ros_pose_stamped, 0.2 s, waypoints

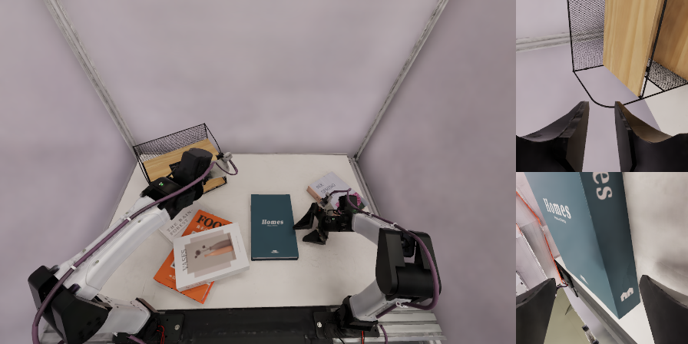R 287 -196 61, 28 76 -58, -20 -55 -81, 81. L 391 222 308, 86 24 -46, -39 -28 -88, 28. Camera -68 1 836, 64 -4 -77, -2 -100 3
right_pose: {position: {x: 0.2871, y: -0.1957, z: 0.0609}, orientation: {x: -0.876, y: 0.156, z: -0.081, w: 0.449}}
right_gripper: {position: 0.0812}
left_pose: {position: {x: 0.3910, y: 0.2217, z: 0.3082}, orientation: {x: -0.722, y: 0.456, z: -0.348, w: 0.388}}
left_gripper: {position: 0.0275}

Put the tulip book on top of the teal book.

right_pose: {position: {x: 0.2805, y: -0.2021, z: 0.0702}, orientation: {x: -0.878, y: 0.157, z: -0.076, w: 0.445}}
right_gripper: {position: 0.0822}
left_pose: {position: {x: 0.3910, y: 0.2215, z: 0.3081}, orientation: {x: -0.721, y: 0.456, z: -0.348, w: 0.388}}
